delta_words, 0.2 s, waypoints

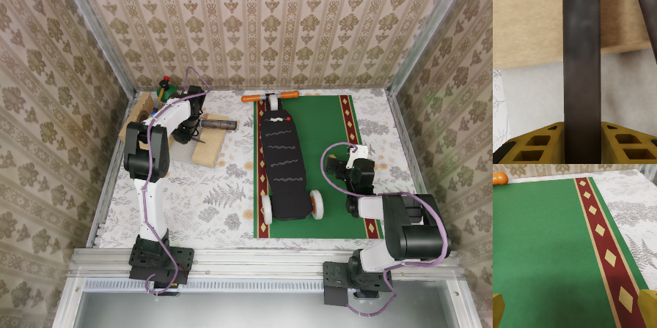R 329 856 495, 11 43 90, 99 1 -12, 93. L -268 873 618, -37 91 18, 36 -4 93, 21. Camera 938, -3 87 49, 100 3 0

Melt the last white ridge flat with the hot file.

R right 0 L right 57 up 59 away 6 tipaway 4 cw 12 tipright 4 close 21
